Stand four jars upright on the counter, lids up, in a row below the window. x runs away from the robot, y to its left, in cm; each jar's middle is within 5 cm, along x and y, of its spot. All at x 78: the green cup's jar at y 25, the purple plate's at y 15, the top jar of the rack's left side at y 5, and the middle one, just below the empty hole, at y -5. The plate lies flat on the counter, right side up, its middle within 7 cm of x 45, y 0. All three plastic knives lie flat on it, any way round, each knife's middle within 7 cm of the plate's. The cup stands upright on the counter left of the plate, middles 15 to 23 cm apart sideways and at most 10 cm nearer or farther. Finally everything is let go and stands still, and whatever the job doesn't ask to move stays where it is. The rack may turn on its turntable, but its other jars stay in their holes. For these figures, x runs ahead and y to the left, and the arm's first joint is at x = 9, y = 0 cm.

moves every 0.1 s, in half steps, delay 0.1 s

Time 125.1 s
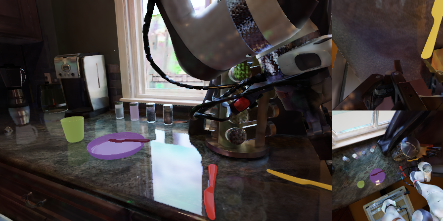C513 R570544322539591482560490579028e460414316

R513520502495498506500
R510520503496498505500
R510520503496500505500
R510520503496500505500
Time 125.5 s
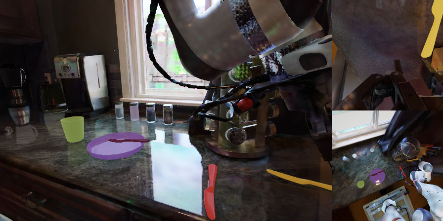C513 R571544321538591482560490579028e460414315

R510518503496500505500
R508514503
R506506502
hold
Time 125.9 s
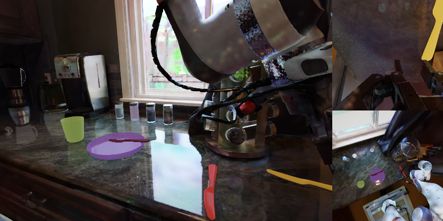C513 R572547322537591481560492580028e462416316

hold
R497496498
R497498498
R496498499
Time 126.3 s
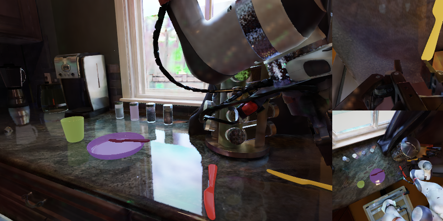C513 R573547322536591481560493579028e463416316

R496498499
R496498499
R496498499
R496498499
R496498499
R504506511504498505532
R512514521507498510532
R522524531510498513529
R534530535512498514521
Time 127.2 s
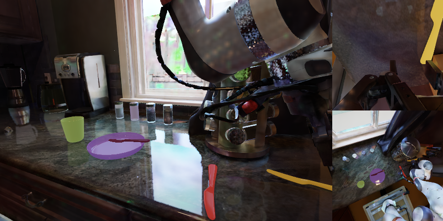C513 R572547323533593483560493580044e464417315

R541538538512498517512
R546544539512498517500
R546548535511498516500
R543550530510500513500
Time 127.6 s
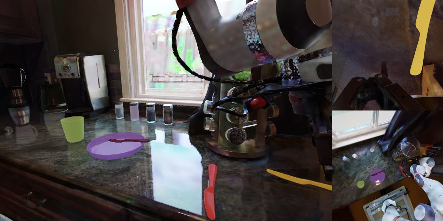C513 R575551329526596490560493580060e468420313

R536540519507500510500
R530538513504500505500
R524536508
R520530507
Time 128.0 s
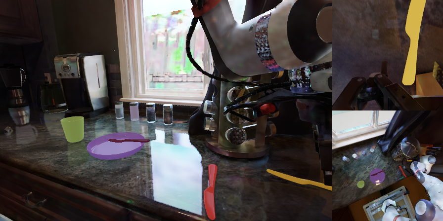C513 R578556332521598493560493580060e473425312

R516530505
R518528503
R516528502
R516524502
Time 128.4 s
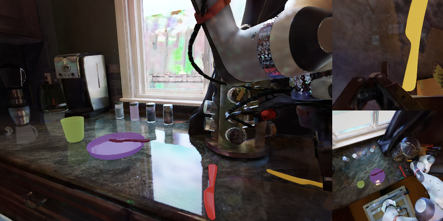C513 R578559332520598494560493580060e474427313

R516526502
R518526503
R518522503
R519518502
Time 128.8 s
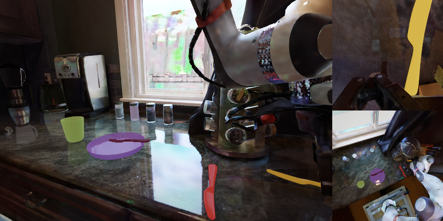C513 R578561332519598494560494580060e475428313

R519514502
R519510502
R519510502
R519510502
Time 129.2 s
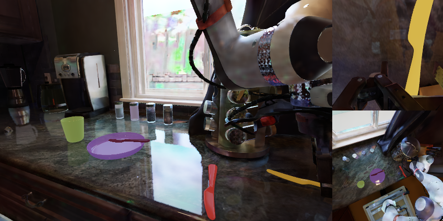C513 R578562333519598494560494580060e476429313

R517510500
R513508500
R508504499
hold
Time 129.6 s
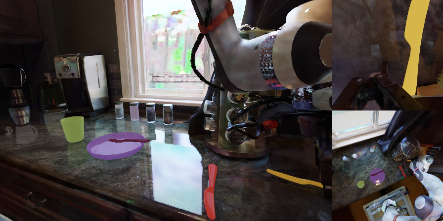C513 R580563333520598494560493580060e477430313

hold
hold
hold
hold
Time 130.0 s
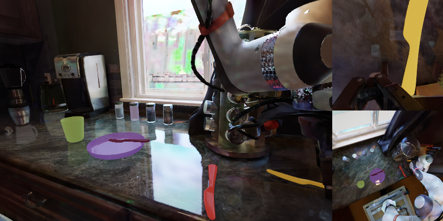C513 R581563333521598493560493580061e477431314

hold
hold
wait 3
R497502500502500501460
R497504500502500501460
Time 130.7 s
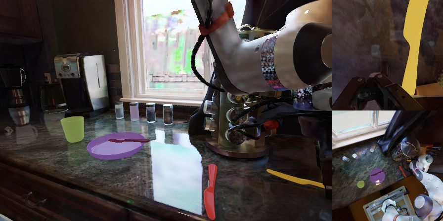C513 R581563333521598493560493580059e477430313

R497506500502500501460
R494508501502500501460
R493504500502500501461
R490502500502500501470
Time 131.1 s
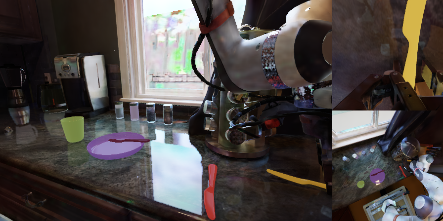C513 R581562332521597493560493580026e477430313

R490502500502500501479
R489502502502500501486
R489502502502500501486e503504500
R490502500502500501486e503504500
R490502500e503504500
R489502502e503504500
R490502500e503504500
R490502500e503504500
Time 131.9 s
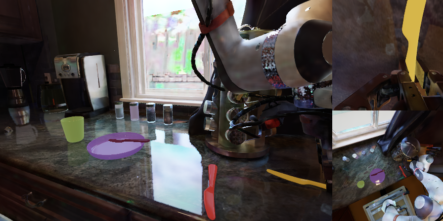C513 R581562332522597493560492580015e477430313

R490502500e503504500
R490502500e504504498
R491502498e504506498
R491502498e506506499
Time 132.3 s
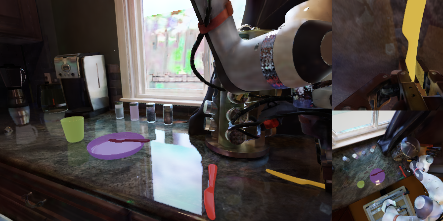C513 R581562333522597493560492580015e477430313

R494502498e506508499
R496502499e506508499
Re507510500
Re507510500
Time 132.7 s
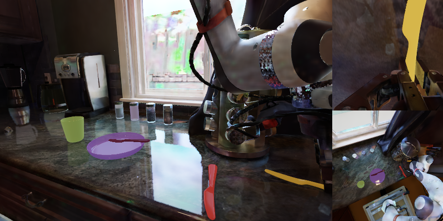C513 R580562332521597493560492580015e476429313

Re507510500
R498482499
R495464496
R488446486
R482430474
R468424476
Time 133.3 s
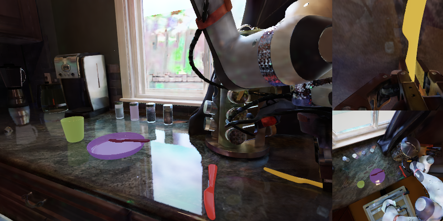C513 R579560332521598494561492579015e475427312

R453424480
R432440501496494499490
R417454517496494499490
R426466525497494498490
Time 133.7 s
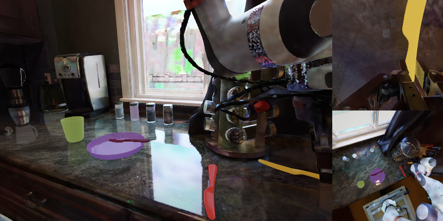C513 R572553329520598494561492579015e468421311

R427470530496494495490
R428472533496494492490
R422474537497494490490
R445474526497496490490
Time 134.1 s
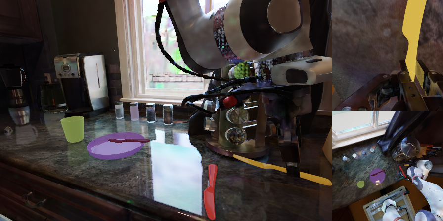C513 R559552334519598494558493581015e461415312

R445472526496496489490
R444470525496496489490
R434470531496496489490
R452472524497496490490
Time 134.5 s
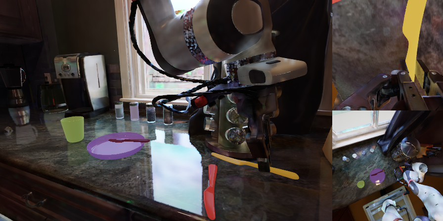C513 R547552338520598494557493582015e455411314

R451470526497496490490
R447470528496496489490
R438472533496496489490
R456472529497496490490
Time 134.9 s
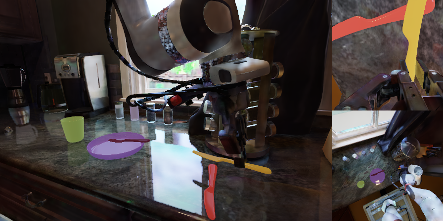C513 R538552342521598493556494583015e450408315

R453472532498496489490
R452470534498496489490
R440472540498496489490
R458472533500496490490
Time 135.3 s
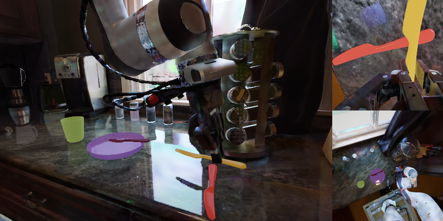C513 R526551347522597492554495584015e443405316

R457472538500496490490
R453472542500496490490
R444472551500496490490
R459474544500496490490
